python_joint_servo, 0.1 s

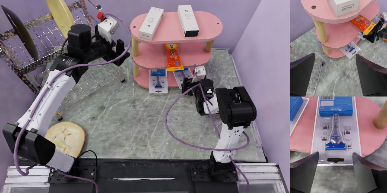R joints 4 111 38 55 -8 -2, 458 -247 49, 93 21 -32, 22 -98 -1, 65. L joints -21 86 91 -22 23 7, 401 90 373, 69 -67 -27, -70 -72 1, 79. Camera -176 11 958, 52 -2 -85, -2 -100 1
right.servo_j([0.076, 1.942, 0.658, 0.954, -0.135, -0.039])
right.gripper.move(0.065)
left.servo_j([-0.362, 1.501, 1.581, -0.391, 0.398, 0.120])
left.gripper.move(0.079)

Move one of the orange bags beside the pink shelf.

right.servo_j([0.047, 1.798, 0.528, 0.975, -0.183, -0.058])
right.gripper.move(0.087)
left.gripper.move(0.080)
